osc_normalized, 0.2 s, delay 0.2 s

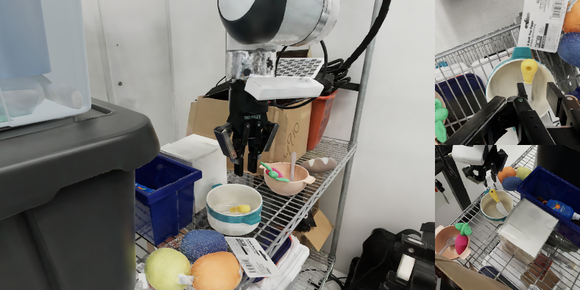R 630 -29 152, -4 8 -100, 26 96 7, 30. Camera 350 344 380, 65 -67 -36, -73 -69 -1

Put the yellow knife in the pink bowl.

[-0.003, 0.007, -0.016, 0.002, 0.004, -0.003, 0.31]
